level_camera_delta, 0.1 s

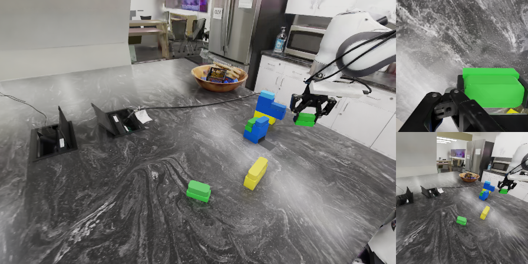R 414 359 609, 1 100 2, -98 1 17, 63. Camera 464, 2 57 82, 100 -4 0

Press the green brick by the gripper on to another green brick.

R456493519498480500460
